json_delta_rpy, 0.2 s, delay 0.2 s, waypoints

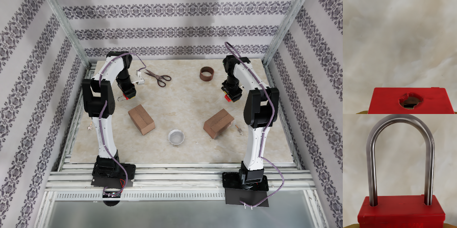R 415 -247 93, 4 -15 -99, -84 -54 5, 38. L 388 296 98, -7 1 -100, -75 -66 5, 38. Camera -193 -7 925, 50 6 -87, 9 -100 -2

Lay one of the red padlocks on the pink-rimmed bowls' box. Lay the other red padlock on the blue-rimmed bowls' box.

{"right": {"position": {"x": -45.3, "y": 32.2, "z": 28.9}, "rotation": {"roll": 0.6, "pitch": -3.7, "yaw": -0.6}, "grip": 0.28}, "left": {"position": {"x": -38.4, "y": -41.4, "z": 25.3}, "rotation": {"roll": -0.3, "pitch": -4.2, "yaw": 0.4}, "grip": 0.28}}
